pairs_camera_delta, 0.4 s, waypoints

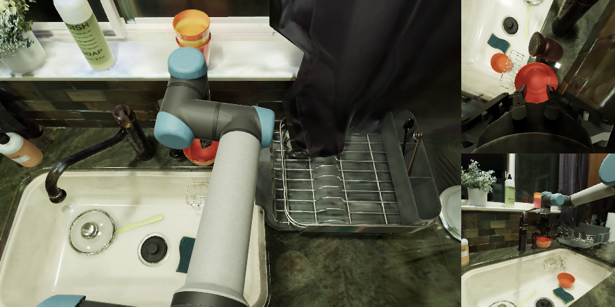R -84 -49 837, 1 45 89, -42 -81 41, 45. Camera 823, -1 -45 -89

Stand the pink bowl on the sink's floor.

position x=+1 y=+27 z=+52 rotation rx=-0.1 ry=+0.0 rz=+0.1 grip=+1
